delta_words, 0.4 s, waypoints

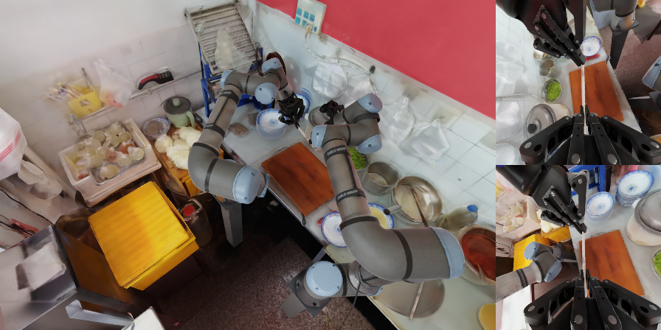R 281 841 718, -43 88 21, 86 34 38, 9. L 228 849 820, 44 87 -20, -85 34 -39, 6. Camera 1207, 0 82 57, 100 0 0

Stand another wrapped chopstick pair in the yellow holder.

R left 1 up 1 away 1 tipaway 0 open 26 L near 1 close 6
